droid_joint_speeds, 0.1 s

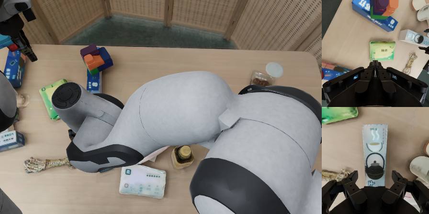R joints 25 29 29 -121 -23 144 5, 330 220 68, -1 0 -100, 35 -94 0, 85. L joints 15 27 7 -95 -7 105 36, 564 449 189, -25 -16 -96, -80 -52 29, 1. Camera 112 12 895, 38 -1 -92, 5 -100 3

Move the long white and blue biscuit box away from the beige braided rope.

[0.09, 0.11, -0.11, 0.03, -0.04, 0.09, 0.03, 0.00, 0.00, 0.00, 0.00, 0.00, 0.00, 0.00, 0.00, 0.99]
